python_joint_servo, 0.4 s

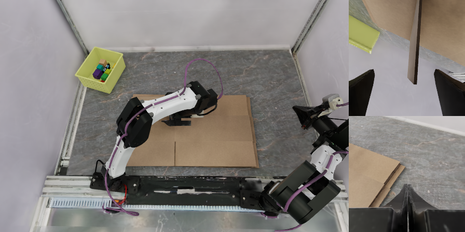R joints -42 71 37 17 -75 -15, 317 -374 212, 84 54 -7, 54 -84 -2, 0. L joints -49 122 103 -86 -35 22, 298 128 131, 30 53 -79, -90 -13 -42, 84. Camera -166 -6 977, 46 10 -88, 13 -99 -4
right.servo_j([-0.741, 1.231, 0.639, 0.300, -1.301, -0.269])
right.gripper.move(0.000)
left.servo_j([-0.855, 2.126, 1.803, -1.496, -0.616, 0.378])
left.gripper.move(0.084)

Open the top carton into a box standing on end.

left.servo_j([-0.807, 2.134, 1.686, -1.411, -0.599, 0.483])
